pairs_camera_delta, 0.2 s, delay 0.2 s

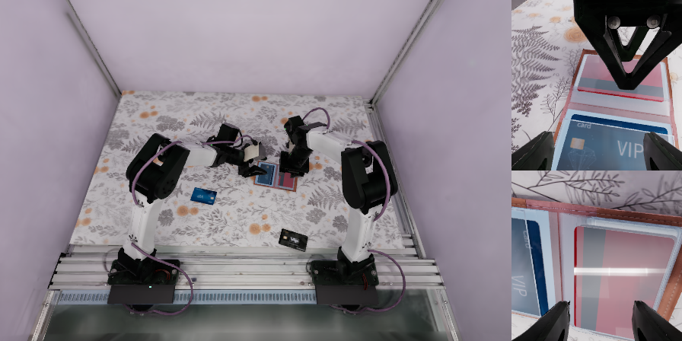R 114 13 935, -23 50 84, 97 20 15, 41. L 30 -20 934, 86 25 44, -1 88 -48, 58. Camera 850, 4 -49 -87

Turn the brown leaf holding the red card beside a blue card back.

R: position x=+15 y=+2 z=-3 rotation rx=+1.2 ry=+1.5 rz=+3.6 grip=+1 | L: position x=+24 y=+19 z=+9 rotation rx=-2.0 ry=+2.1 rz=+5.4 grip=-1
